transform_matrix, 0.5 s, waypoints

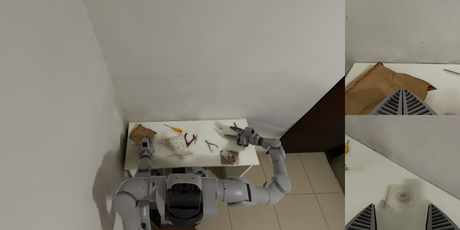R 534 -369 41, 55 67 -49, 78 -63 1, 78. L 446 230 79, 86 8 -51, 10 -100 0, 0. Camera -190 46 1340, 55 1 -83, 3 -100 1
right matrix: 0.304 0.778 0.550 0.534 0.388 -0.629 0.674 -0.369 0.870 0.008 -0.492 0.041; gripper: 0.078
left matrix: 0.503 0.097 0.859 0.446 0.052 -0.995 0.082 0.230 0.863 0.003 -0.506 0.079; gripper: 0.000

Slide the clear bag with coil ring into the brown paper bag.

right matrix: 0.329 0.741 0.586 0.555 0.371 -0.672 0.641 -0.339 0.869 0.006 -0.495 0.012; gripper: 0.079
left matrix: 0.503 0.099 0.859 0.446 0.052 -0.995 0.084 0.230 0.863 0.003 -0.506 0.079
